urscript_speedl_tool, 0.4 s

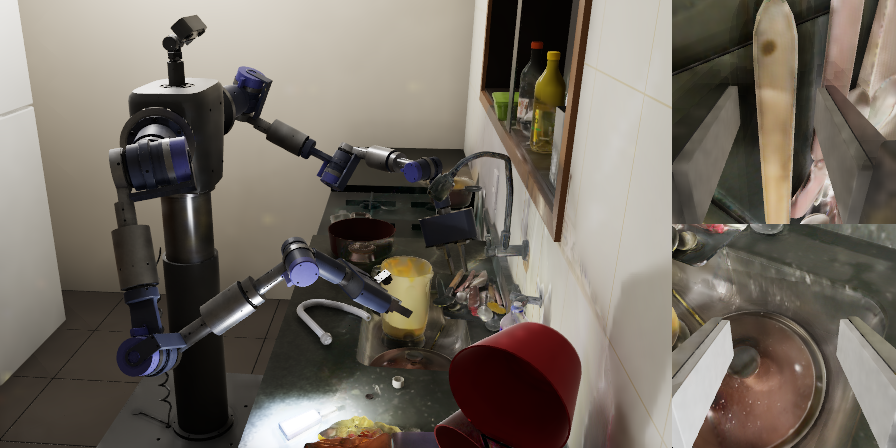R 150 718 1411, 76 58 30, 36 0 -93, 46. L 360 811 1841, 25 92 -29, 87 -34 -36, 32. Camera 842, 0 34 94, 100 0 0

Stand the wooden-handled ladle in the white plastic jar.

speedl(in_tool([0.000, 0.000, 0.000, 0.00, 0.00, 0.00]), a=5) # right
rq_move(126) # right
speedl(in_tool([-0.008, 0.008, 0.003, -0.01, -0.01, 0.01]), a=5) # left
rq_move(255) # left
